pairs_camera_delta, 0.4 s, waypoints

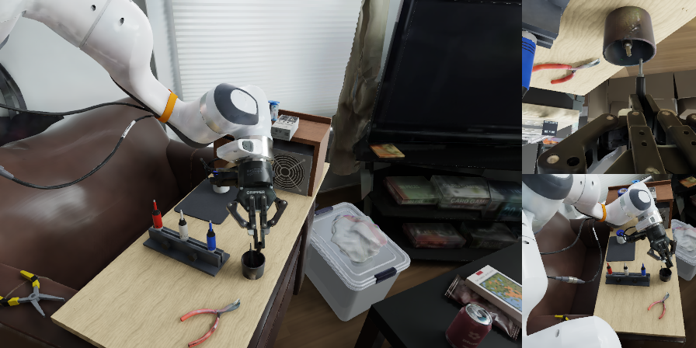R -4 139 599, 6 95 -29, 99 -3 12, 10. Camera 744, 4 -85 -52

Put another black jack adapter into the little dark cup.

position x=+0 y=+18 z=+9 rotation rx=-0.1 ry=-0.2 rz=-0.4 grip=-10
